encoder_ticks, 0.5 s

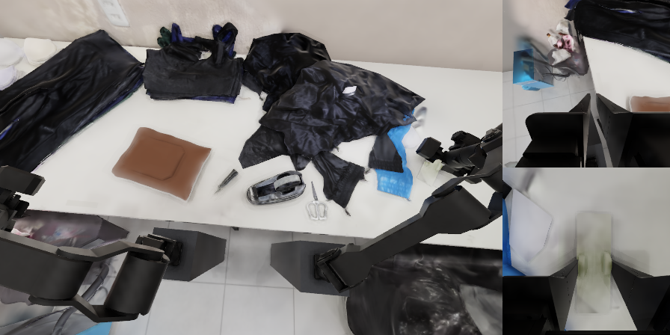R joints -49 140 118 -51 -5 -17, 365 -627 14, 25 -16 -95, -52 -85 0, 44. L joints 79 66 72 -67 0 0, 52 493 229, 10 49 -87, 98 -19 0, 9. Camera 39 -2 667, 36 2 -93, 9 -100 1
1489,3639,3388,1463,1994,1859,44,2945,2795,2871,1291,2051,2049,9

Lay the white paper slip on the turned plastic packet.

1488,3639,3419,1429,2000,1863,0,2945,2795,2871,1291,2051,2049,9
